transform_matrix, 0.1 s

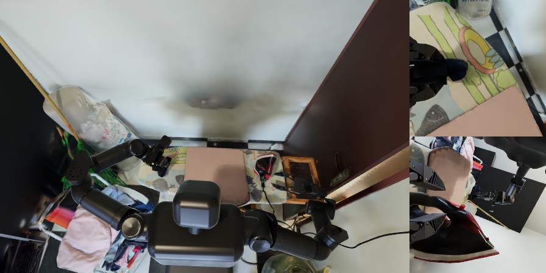R 294 -389 127, 24 97 -3, 91 -21 36, 42. L 390 213 51, 21 -12 -97, -48 -88 0, 24. Camera -135 -25 1252, 52 1 -86, 4 -100 1
right matrix: -0.341 0.909 0.239 0.294 0.116 -0.212 0.970 -0.389 0.933 0.359 -0.033 0.127; gripper: 0.042
left matrix: 0.852 -0.478 0.214 0.390 -0.464 -0.878 -0.118 0.213 0.244 0.001 -0.970 0.051; gripper: 0.024

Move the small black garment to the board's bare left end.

right matrix: -0.291 0.877 0.382 0.260 0.170 -0.346 0.923 -0.403 0.941 0.334 -0.048 0.127; gripper: 0.044
left matrix: 0.856 -0.473 0.210 0.389 -0.459 -0.881 -0.116 0.233 0.240 0.003 -0.971 0.032; gripper: 0.000
